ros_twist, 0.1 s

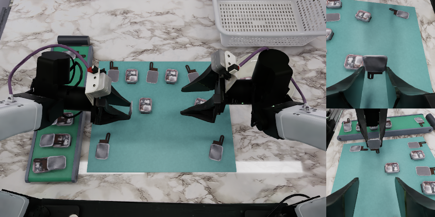R 276 -51 143, 3 100 -9, 100 -3 -5, 59. L 266 96 95, 4 -97 -24, -99 -7 8, 34. Camera 7 3 704, 40 0 -92, 2 -100 1

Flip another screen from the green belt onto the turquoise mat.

right_twist: {linear: {x: 0.007, y: 0.050, z: 0.011}, angular: {x: 0.03, y: -0.01, z: 0.01}}
right_gripper: {position: 0.060}
left_twist: {linear: {x: 0.002, y: -0.054, z: -0.007}, angular: {x: -0.12, y: 0.01, z: 0.03}}
left_gripper: {position: 0.023}
